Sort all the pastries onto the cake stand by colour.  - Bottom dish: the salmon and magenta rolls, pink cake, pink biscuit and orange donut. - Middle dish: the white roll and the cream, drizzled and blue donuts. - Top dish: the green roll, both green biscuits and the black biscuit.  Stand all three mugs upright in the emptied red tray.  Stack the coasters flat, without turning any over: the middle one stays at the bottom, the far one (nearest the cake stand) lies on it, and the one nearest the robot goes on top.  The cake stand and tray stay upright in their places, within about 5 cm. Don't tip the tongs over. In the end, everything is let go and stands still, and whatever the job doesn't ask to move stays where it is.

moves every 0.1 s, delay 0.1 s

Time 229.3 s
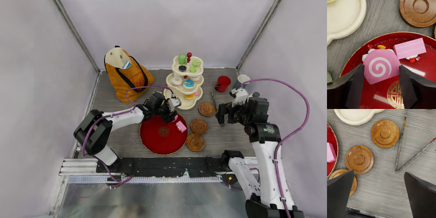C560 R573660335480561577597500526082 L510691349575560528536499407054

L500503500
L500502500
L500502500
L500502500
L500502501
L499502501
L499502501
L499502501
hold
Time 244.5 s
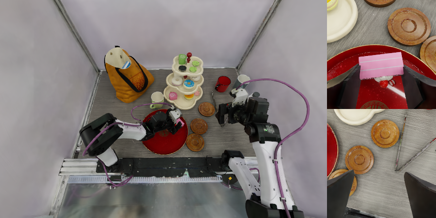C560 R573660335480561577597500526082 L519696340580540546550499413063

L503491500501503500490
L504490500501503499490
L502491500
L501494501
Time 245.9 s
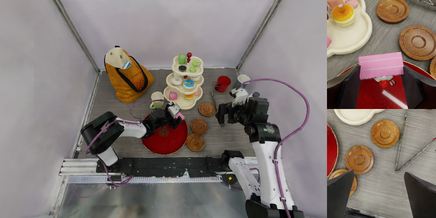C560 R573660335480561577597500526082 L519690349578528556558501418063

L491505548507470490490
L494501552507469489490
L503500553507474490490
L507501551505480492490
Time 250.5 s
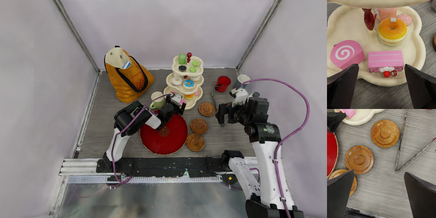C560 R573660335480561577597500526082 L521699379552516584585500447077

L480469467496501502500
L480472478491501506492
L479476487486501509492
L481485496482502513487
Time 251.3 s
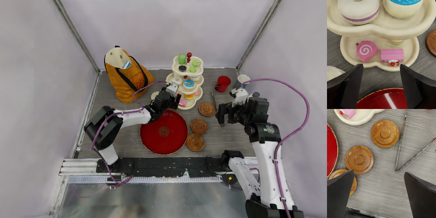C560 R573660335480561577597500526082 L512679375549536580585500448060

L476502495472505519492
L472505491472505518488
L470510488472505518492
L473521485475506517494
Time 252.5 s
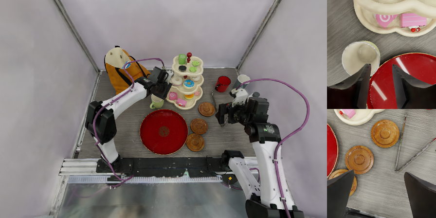C560 R573660335480561577597500526082 L495675377534578552584500446036

L495509493494504504500
L497508493495504503500
L499507494497504502500
L500506496497504502500
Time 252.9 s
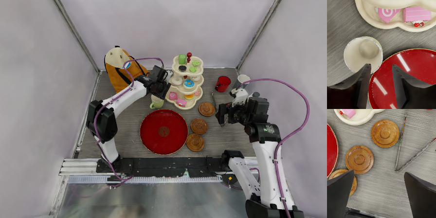C560 R573660335480561577597500526082 L494676376532581549584500446036

L501505497498503501500
L501505497498503501500
L501505497498503501500
L500504498
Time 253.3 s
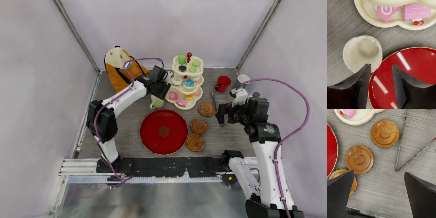C560 R573660335480561577597500526082 L494677375532582548583500444036

L500503499
hold
hold
L500498501
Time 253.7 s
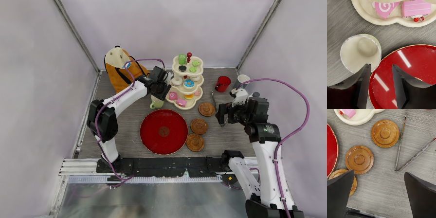C560 R573660335480561577597500526082 L494678375533583546582500443036

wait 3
L501510502
L502520504
L502521504
L502528504
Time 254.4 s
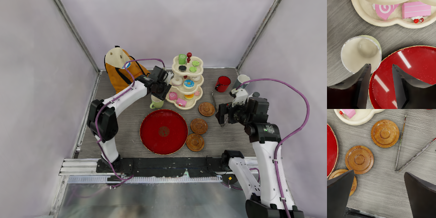C560 R573660335480561577597500526082 L494679375533582546582500443036

L503528504
L503525504
L503522504
L503517503
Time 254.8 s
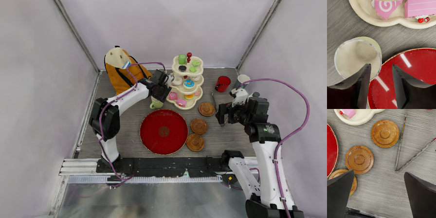C560 R573660335480561577597500526082 L494685376532583545582500443036

L502515503
L502515503
L502517502
L501518502
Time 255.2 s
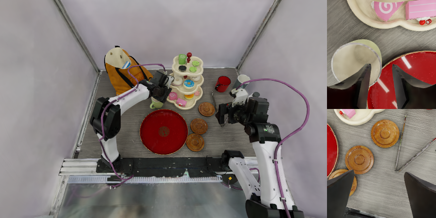C560 R573660335480561577597500526082 L495688377533583546582500443036

L501518501
L500514501
L500511500
L500509500
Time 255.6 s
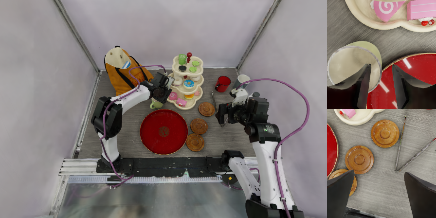C560 R573660335480561577597500526082 L495690377533583546582500443036

L500509499
L499509499
L499509499
L499507499
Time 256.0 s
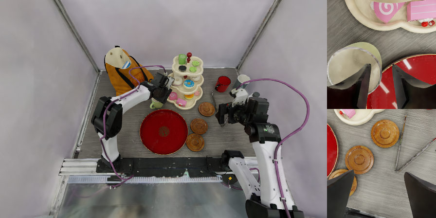C560 R573660335480561577597500526082 L495691377533582546582500443036

L500504500
hold
hold
hold
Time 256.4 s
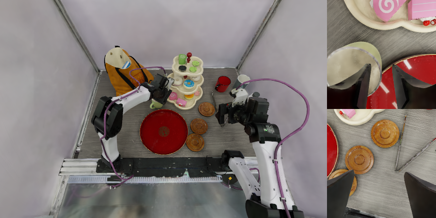C560 R573660335480561577597500526082 L495692377533582546582500443036

hold
L500500499500500500463
L500500499500500500463
L500494499500500500477
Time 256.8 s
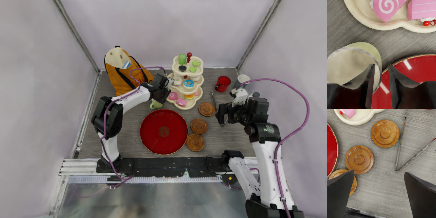C560 R573660335480561577597500526082 L495692377533582546582499443015

L499488499500500501495
L499476499500500501495
L499465499500500500495
L500453500
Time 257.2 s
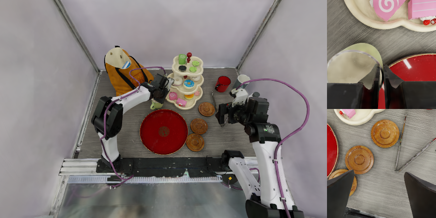C560 R573660335480561577597500526082 L495692376532583545582499443006

L502443503503500499495
L502451504504500498495
L501462502503500498495
L500475500
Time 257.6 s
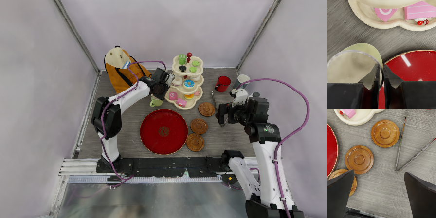C560 R573660335480561577597500526082 L495684377532584544582499443006

L499477499
L502475503504500498495
L503474505505499497495
L503475505506499497495
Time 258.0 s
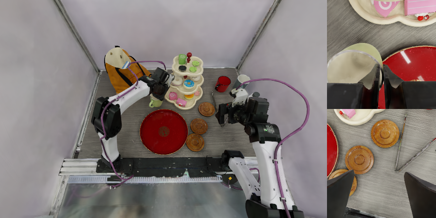C560 R573660335480561577597500526082 L494683376531585542582499443006

L502481504505499498495
L500486501503499498495
L501489501503500499495
L501492500
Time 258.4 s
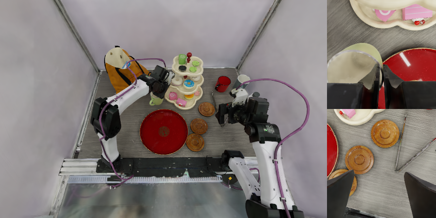C560 R573660335480561577597500526082 L495679377532583545582499443006

L501496500
hold
L499501501
L499502501
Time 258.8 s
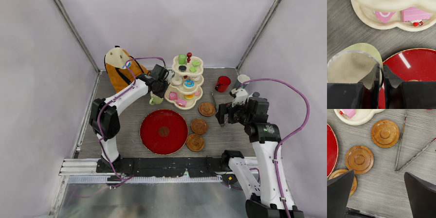C560 R573660335480561577597500526082 L495677377533582546582499443006

L499502501
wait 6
L498501488500496500495
L495500476500492500495
L491499464499488500495
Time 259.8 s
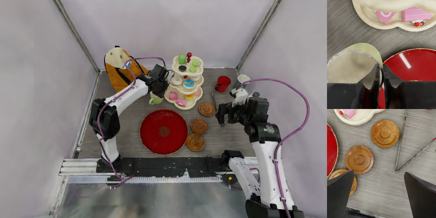C560 R573660335480561577597500526082 L494678376531583547583500444006

L492497457500487499495
L493496457500485498495
L490499458500484499495
L489503459499482500495
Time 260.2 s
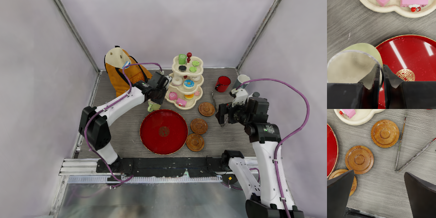C560 R573660335480561577597500526082 L492675363527582550588500453006

L487506459499482501495
L485511457498481502495
L483515455497481503495
L482523458496481503495
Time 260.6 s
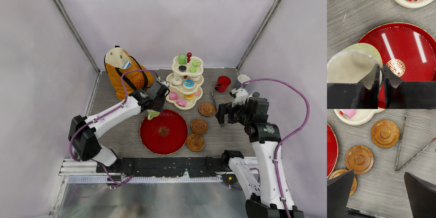C560 R573660335480561577597500526082 L491673351523580555594498465006

L482530462496482504495
L483528474497486505495
L485531483498489505495
L487530489499491505495
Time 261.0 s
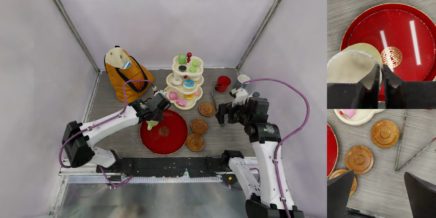C560 R573660335480561577597500526082 L489677340516582555597496477006

L489529492499493504495
L493526495500495504495
L496522499501497502495
L497521501501498503495
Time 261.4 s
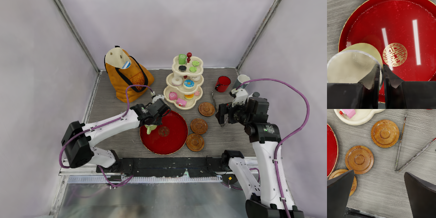C560 R573660335480561577597500526082 L486683338512583555598498482006

L496519500500498503495
L496518500500498504495
L495520499500498504495
L494523499499498505495
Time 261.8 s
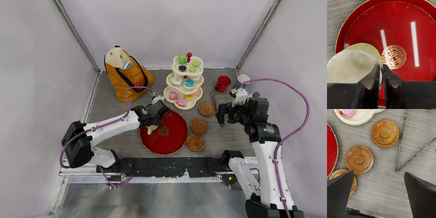C560 R573660335480561577597500526082 L487685338513582556598496482006

L493525498499499505495
L494522498499499505495
L494520498499499505495
L494517499499499505495
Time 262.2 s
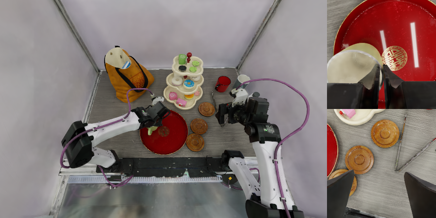C560 R573660335480561577597500526082 L487688338514581557598496482006

L494516499499499505495
L494516498498499506495
L493517497498499506495
L493516497498499506495
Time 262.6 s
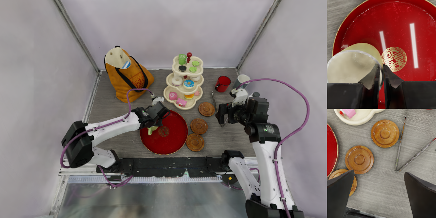C560 R573660335480561577597500526082 L487688339514581557598496483006

L494512497498499505495
L497505499
hold
hold
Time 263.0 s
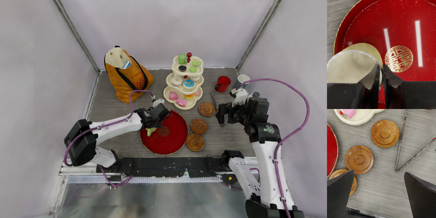C560 R573660335480561577597500526082 L486692338510583556599500483006

hold
L500499500500500500531
L500499500500500500531
R506503511499505500500 L500492499500500500527
R511505521498509499500 L501486498
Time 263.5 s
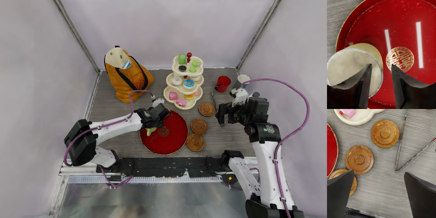C560 R573660335480561577597500525082 L485691338509582557599501484034

R517508533497513499500 L501479498
R520508540497517500500 L500476497
R522505544499518500492 L497471495
R523499546501519500492 L496467493
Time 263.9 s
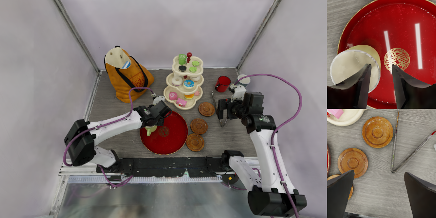C560 R577666343488568572599501515081 L487686340509581558599500484035

R524495547502520499489 L486464492499502500505
R523489549504520499495 L476464491501503500505
R524491549504520499492 L462471490502505500510
R524494548503520500495 L454477491503507500507
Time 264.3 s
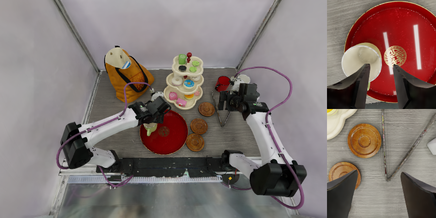C560 R583671355501573568600500499070 L485676339511580559599499483041

R525495546503520500492 L448487492504508501511
R525495546502521500495 L448496489503510502507
R526495546502521500492 L453499488502512502512
R526495546502522500495 L457498490503513501508
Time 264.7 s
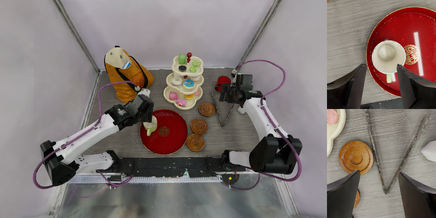C560 R588674367512576564599500483061 L469668338513574566598499481053

R527497544502521500492 L459498491503514500512
R527498542501522501495 L461499491504515500507
R527499542501522501492 L464498491504516499512
R527500541500522501495 L466498491504517499508
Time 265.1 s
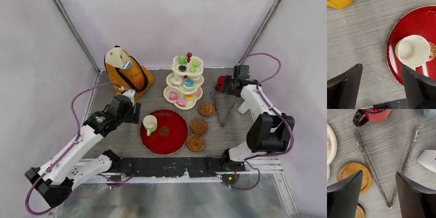C560 R594676381522577560594500466053 L453664338515570570598500478066

R526502537498521501492 L469498491504518499512
R526504534496521502495 L471499490503519499508
R520502520497516501500 L487504490501519499505
R518502516497516501495 L493503490501520497508
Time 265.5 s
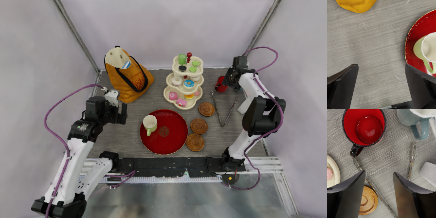C560 R600678395530578554587501450045 L436660337516564575597503477079

R516503511496514501495 L497503492501521497507
R517500516497514501500 L494501492502519496506
R515502511497512500500 L498500494503516496500
R514503505496511500495 L511498496503516495500
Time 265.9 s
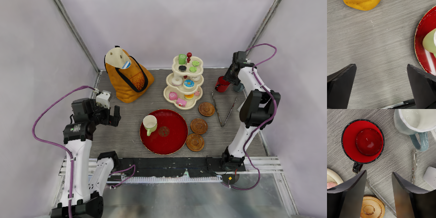C560 R604679402534580550581502441040 L428661336520564575596504472085

R512501503497510500495 L518497497502515495500
R512499506498509500500 L517497498502512495500
R512499505498508500500 L514498498501509496500
R512501503497508499500 L512497499501508496500
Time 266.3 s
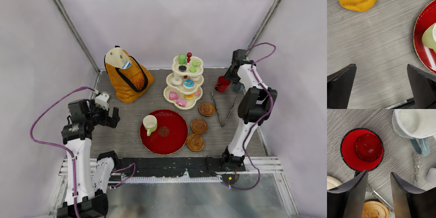C560 R605681405536581546577502436036 L429661335525563573593504465085

R511501502497508499500 L511498499501507496500
R511500502497507499500 L509497500501505496500
R510500502497507499500 L507497500501503497500
R510499499498506499500 L504498500
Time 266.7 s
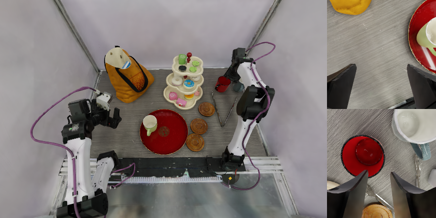C560 R607681408537582544575502433036 L431661335531562572591502459085

R508499497498505499500
R508498494498504499500
R507497495498504498500
R507497496499504498500
